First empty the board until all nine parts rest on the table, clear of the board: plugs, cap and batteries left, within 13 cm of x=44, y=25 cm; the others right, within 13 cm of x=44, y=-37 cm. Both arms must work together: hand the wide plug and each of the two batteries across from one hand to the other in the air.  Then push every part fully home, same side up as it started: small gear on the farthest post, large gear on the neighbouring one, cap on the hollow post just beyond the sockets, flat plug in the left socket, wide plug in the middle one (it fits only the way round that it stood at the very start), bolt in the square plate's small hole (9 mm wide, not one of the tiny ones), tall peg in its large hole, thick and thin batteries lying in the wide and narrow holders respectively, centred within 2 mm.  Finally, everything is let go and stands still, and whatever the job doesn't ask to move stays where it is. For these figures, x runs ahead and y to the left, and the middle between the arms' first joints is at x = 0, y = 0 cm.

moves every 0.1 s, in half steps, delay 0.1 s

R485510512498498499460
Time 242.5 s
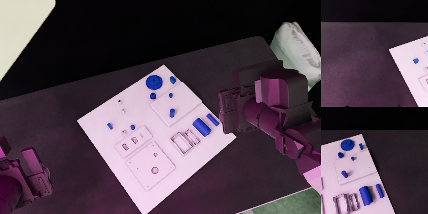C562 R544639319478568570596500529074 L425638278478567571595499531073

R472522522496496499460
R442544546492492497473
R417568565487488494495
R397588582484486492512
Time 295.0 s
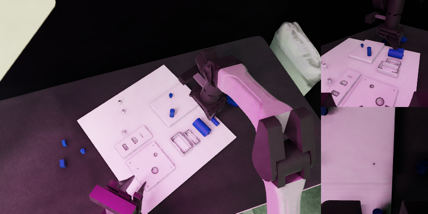C562 R540689339493599508579501561012 L483666282543525587590500456033

R482418485499512502490
R467394468499522502490
R436408434497542501490
R413424408497558501490
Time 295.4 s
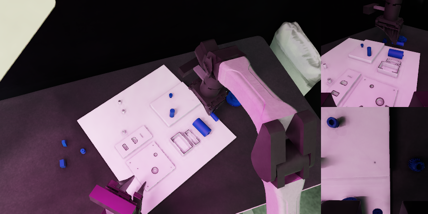C562 R537680339492599509583501556012 L483666282543525587590500456033

R399446392497570501490
R398468390496580501490
R402484396496586501490
R406490401497590501490
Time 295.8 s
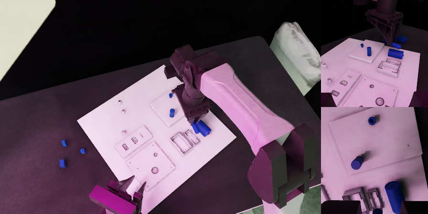C562 R520672324495599510595502532012 L483666282543525587590500456033

R410488409500588500490
R412482416502586501490
R421480427504578501490
R430484432504574501490
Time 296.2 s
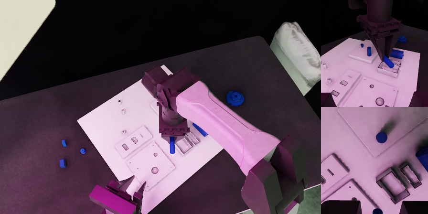C562 R502671308500600510600501492012 L483666282543525587590500456033

R446486442502566501490
R455488447502558501490
R466492457502548501490
R472494463502540501490
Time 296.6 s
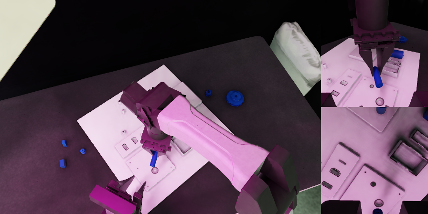C562 R494671301503600510595500468012 L483666282543525587590500456033

R487500477502530501490
R498506487502520501490
R506504494502512501490
R505498497504508501490
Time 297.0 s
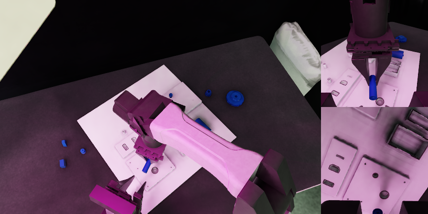C562 R491673297505600508590499457012 L483667282543525587590500456033

R502490501505504504490
R501490503505504504490
R501490503505502504490
R502490501505502504490
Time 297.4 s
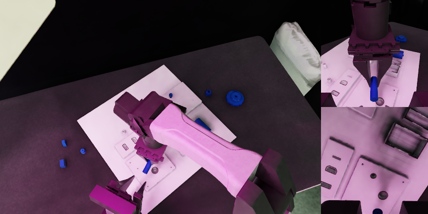C562 R491673296506600508589499455012 L483667282543525587590500456033

R502490501
R501492503
hold
hold
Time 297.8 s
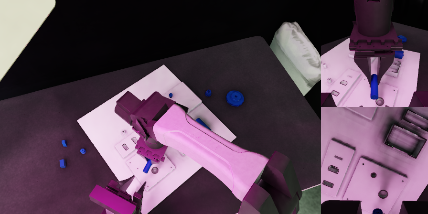C562 R491671297504599510589501454012 L483667282543525587590500456033

hold
R501504498
R501504498
R501504498
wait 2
L510506520
L519510538
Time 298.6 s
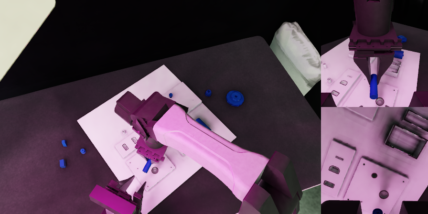C562 R491672297504599510589501454012 L483667282543525587590500456033

L527510553
L527496559507500498500
L521482551509500497500
L515476543512500496500
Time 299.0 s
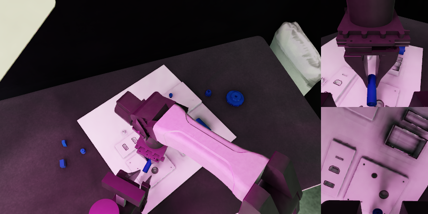C562 R491672297504599510589502454012 L487672288543530585589499455033

L510476527509498497500
L505482516508498496500
L503484509507498498500
L501486509505498497500
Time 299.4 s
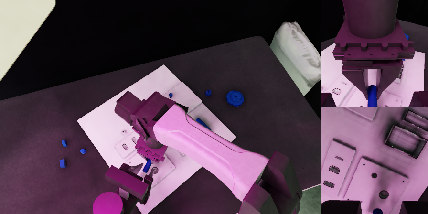C562 R491672297504599510589502454012 L488671291543528586589500455033

L501488509
L502490507
L502490507
L501492504
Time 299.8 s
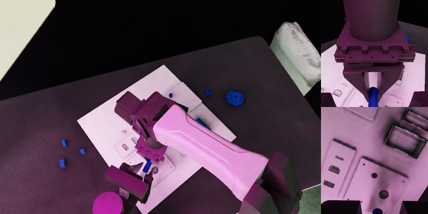C562 R491672297504599510589502454012 L488670292543527586589500455033

L501494503
hold
hold
hold
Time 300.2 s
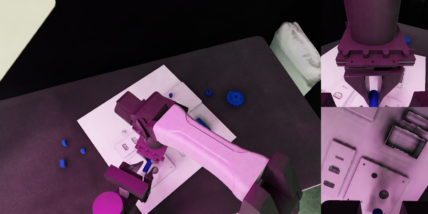C562 R491672297504599510589501454012 L488670293543525587590500456033

hold
L500500500500502500468
L500500500500502500468
L500500500500502500481
